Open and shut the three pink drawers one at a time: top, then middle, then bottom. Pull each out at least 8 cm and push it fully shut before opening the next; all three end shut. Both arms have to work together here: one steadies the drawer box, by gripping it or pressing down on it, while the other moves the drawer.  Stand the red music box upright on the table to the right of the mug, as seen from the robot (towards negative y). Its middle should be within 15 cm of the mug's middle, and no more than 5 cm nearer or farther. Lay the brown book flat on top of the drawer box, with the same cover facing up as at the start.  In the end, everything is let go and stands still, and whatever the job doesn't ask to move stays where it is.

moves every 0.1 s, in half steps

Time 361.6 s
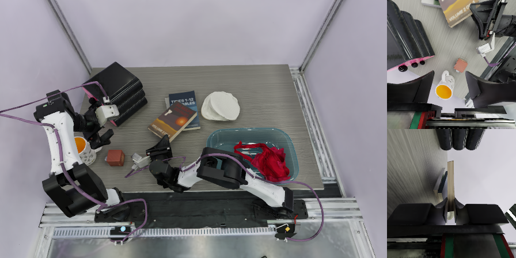C559 R465718372476506597500400506016 L414686359547579540546517413085

R519486493516504497491 L511414519517466471500
R517468494509504495490 L508410523519466470500
R514472493505502496490 L501392527522460467500
R511476494 L497378529526458465500
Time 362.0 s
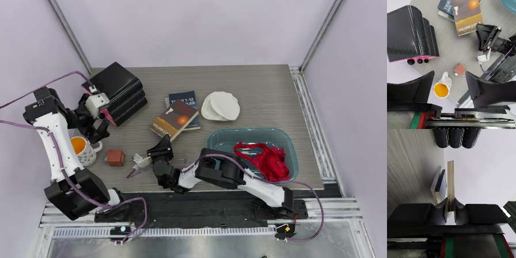C559 R466717372477502597498400502016 L414676361549569553562515423085

R509476495 L502402523522470473500
R509478495 L500404523522470471500
R509480495 L498402524522470471500
R509482495 L494410525521474476500
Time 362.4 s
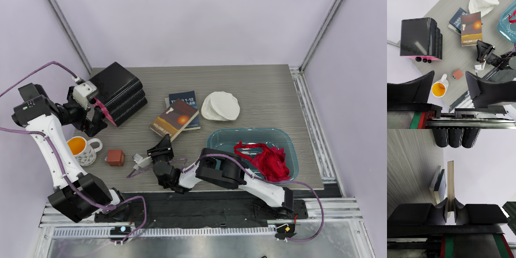C559 R467716372477502597496400501016 L413665363548559565575510435085

R506482494 L490400527524474477500
R502484495 L492402526524476479500
R501492496 L488400527524474479500
L488408525525478481500
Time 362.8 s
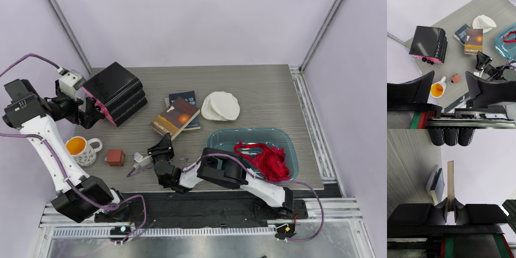C559 R467713371478500597499400500016 L412655364545550574584504446085

R497506499 L491418522522482484500
R497506499 L490426520521486488500
R498506501 L491432518519490493500
R498506501 L491438518520492495500
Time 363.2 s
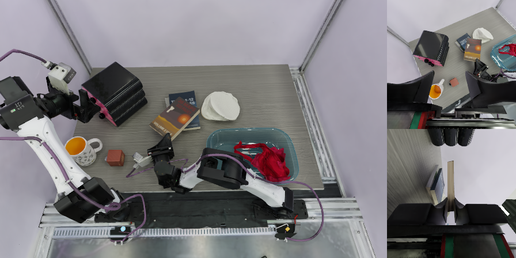C559 R467713371478500597499400500016 L412648365543543579588499453085

R498506501 L491444516518492498500
R498506501 L491448516518492498500
R498506501 L491448516516492499500
R498506501 L492446513517494500500
